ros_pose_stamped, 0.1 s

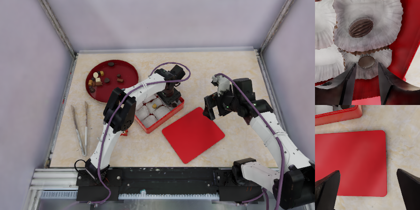R 266 -197 167, 53 46 -71, 54 -83 -14, 88. L 368 -30 41, 23 -4 -97, 61 -77 18, 35. Camera -158 16 959, 49 3 -87, 1 -100 -3
right_pose: {position: {x: 0.2655, y: -0.1973, z: 0.1670}, orientation: {x: -0.894, y: -0.234, z: -0.343, w: 0.170}}
right_gripper: {position: 0.0882}
left_pose: {position: {x: 0.3679, y: -0.0302, z: 0.0414}, orientation: {x: 0.935, y: 0.335, z: 0.103, w: 0.059}}
left_gripper: {position: 0.0346}

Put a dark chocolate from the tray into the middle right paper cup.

right_pose: {position: {x: 0.2654, y: -0.1972, z: 0.1671}, orientation: {x: -0.894, y: -0.235, z: -0.342, w: 0.171}}
right_gripper: {position: 0.0890}
left_pose: {position: {x: 0.3746, y: -0.0091, z: 0.1123}, orientation: {x: 0.940, y: 0.316, z: 0.114, w: 0.067}}
left_gripper: {position: 0.0336}
